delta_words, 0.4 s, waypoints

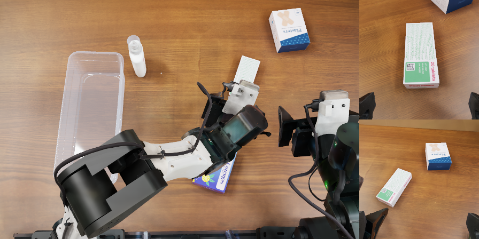R 262 701 251, -8 49 87, 100 0 9, 96. L 145 832 315, 29 58 76, 93 2 -36, 85. Camera 904, 1 95 31, 100 -1 0

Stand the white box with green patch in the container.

R right 0 L right 6 away 12 tipaway 1 ccw 1 tipright 1 close 1
